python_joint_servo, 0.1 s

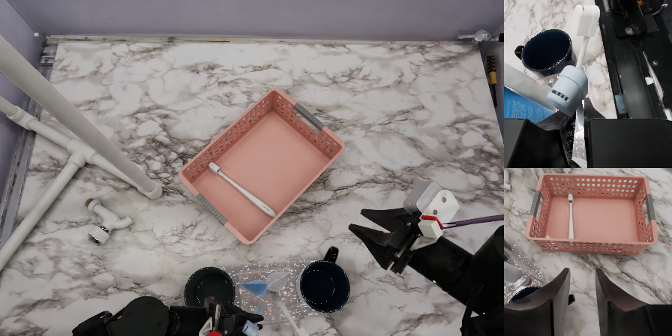R joints 8 48 39 -13 -39 -14, 260 -166 224, 62 73 -29, 76 -65 0, 26. L joints -57 63 17 31 34 19, 104 -6 132, -4 -98 -21, -98 8 -18, 8. Camera 148 0 756, 34 1 -94, 2 -100 0
right.servo_j([0.134, 0.836, 0.678, -0.224, -0.677, -0.252])
right.gripper.move(0.026)
left.servo_j([-0.999, 1.092, 0.304, 0.542, 0.592, 0.331])
left.gripper.move(0.008)

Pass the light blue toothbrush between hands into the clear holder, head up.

right.gripper.move(0.027)
left.servo_j([-0.979, 1.124, 0.293, 0.617, 0.608, 0.307])
left.gripper.move(0.000)
